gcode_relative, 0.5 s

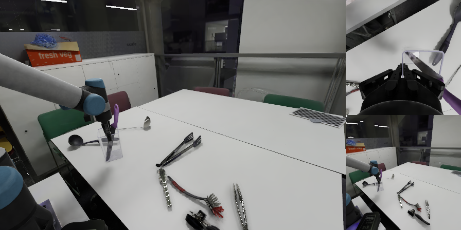R 399 166 151, 1 1 -100, 42 91 1, 4. Camera 107 -584 587, 65 63 -41, 68 -73 -6

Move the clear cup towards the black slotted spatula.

G91 G1 X-0.4 Y0.0 Z32.0 A0.0 B0.1 C0.1 S0.5
